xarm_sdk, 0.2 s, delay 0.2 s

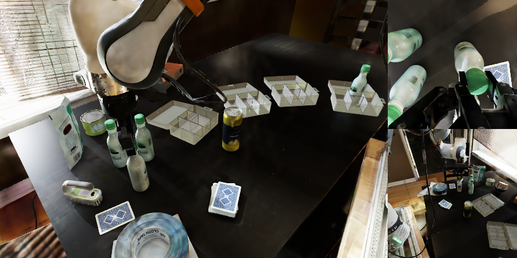R 605 231 151, 0 -1 -100, -78 63 -1, 28. Camera 195 495 546, 49 -63 -60, -80 -60 -3
arm.set_servo_cartesian([605.1, 231.0, 151.0, -179.6, -0.1, -128.9])
arm.set_gripper_position(272)

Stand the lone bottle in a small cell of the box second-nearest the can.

arm.set_servo_cartesian([600.6, 211.4, 188.3, -180.1, 0.0, -128.7])
arm.set_gripper_position(0)
